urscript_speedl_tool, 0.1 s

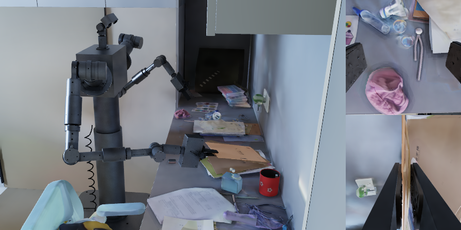R 196 759 1557, 94 22 28, -21 98 -6, 7. L 104 697 2271, 59 81 -8, -13 0 -99, 78. Camera 860, 0 34 94, 100 0 0

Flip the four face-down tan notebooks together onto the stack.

speedl(in_tool([0.000, 0.000, 0.000, 0.00, 0.00, 0.00]), a=5) # right
rq_move(255) # right
speedl(in_tool([0.000, 0.000, 0.000, 0.00, 0.00, 0.00]), a=5) # left
rq_move(0) # left
